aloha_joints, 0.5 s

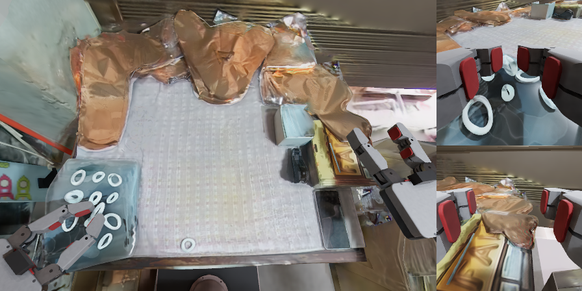R joints -132 45 -96 109 -112 -23 -31, 544 -459 148, 98 11 -19, 11 -99 -3, 106. L joints -39 -67 83 -108 60 -41 -59, 365 281 75, 68 -65 -33, -71 -69 -11, 23. Camera 329 0 623, 36 -6 -93, -4 -100 5
[-0.680, -1.175, 1.452, -1.883, 1.042, -0.711, -1.023, 0.22, -2.300, 0.783, -1.677, 1.904, -1.953, -0.408, -0.547, 1.00]

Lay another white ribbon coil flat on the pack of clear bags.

[-0.672, -1.101, 1.383, -1.541, 0.825, -1.111, -0.704, 0.21, -2.307, 0.764, -1.664, 1.908, -1.946, -0.402, -0.528, 1.00]
